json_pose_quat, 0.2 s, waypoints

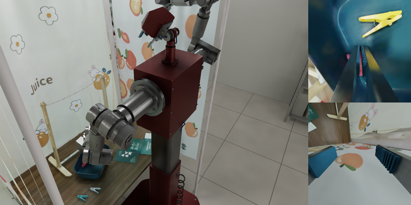R 385 -357 633, 57 2 -82, 82 -3 57, 74. L 440 182 28, 26 -7 -96, -97 -7 -25, 3. Camera -437 756 1142, 46 -68 -58, -83 -56 0
{"right": {"position": [0.385, -0.357, 0.633], "rotation": [0.201, 0.684, 0.666, 0.219], "gripper": 0.074}, "left": {"position": [0.440, 0.182, 0.028], "rotation": [0.065, -0.721, 0.681, -0.116], "gripper": 0.003}}

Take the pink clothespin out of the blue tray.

{"right": {"rotation": [0.200, 0.684, 0.666, 0.219]}, "left": {"position": [0.432, 0.184, 0.073], "rotation": [0.064, -0.721, 0.681, -0.114], "gripper": 0.000}}
